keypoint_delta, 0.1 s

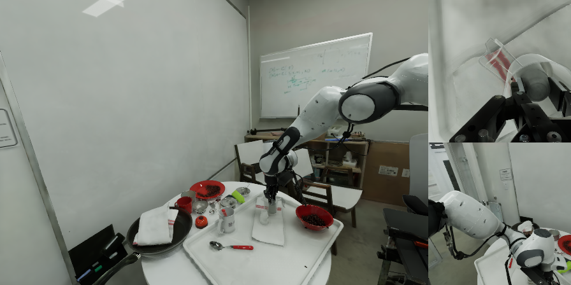R 283 564 838, 3 100 0, -73 2 -69, 29. Camera 647, -2 25 97, 100 6 0

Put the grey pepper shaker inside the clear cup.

R496500502473502479515500517
